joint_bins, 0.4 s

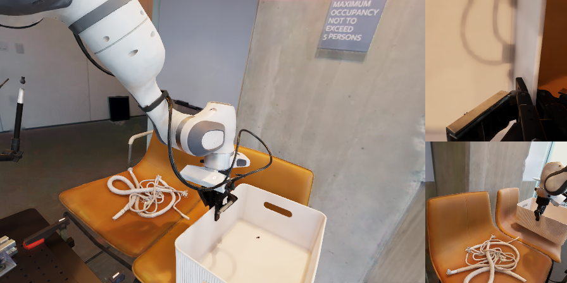R joints -8 35 -9 -104 -5 140 -14, 626 -198 128, -2 -14 -99, -4 99 -14, 5. Camera 157 -448 562, 79 51 -34, 58 -80 14

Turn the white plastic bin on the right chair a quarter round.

128 128 128 128 128 128 128 1
